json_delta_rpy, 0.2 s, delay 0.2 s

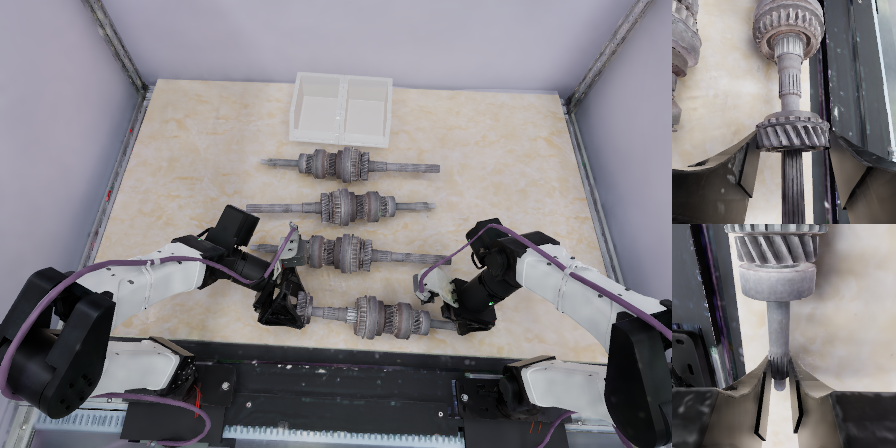R 129 -220 26, -23 40 -89, 97 0 -26, 17. L 141 91 67, -20 -87 -45, -91 -1 42, 67. Camera -81 16 840, 46 2 -89, 4 -100 0

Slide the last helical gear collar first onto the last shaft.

{"right": {"position": {"x": 0.0, "y": 0.0, "z": 0.6}, "grip": 0.00}, "left": {"position": {"x": -1.9, "y": -15.9, "z": -1.6}, "rotation": {"roll": 0.7, "pitch": 0.2, "yaw": -0.7}, "grip": 0.55}}
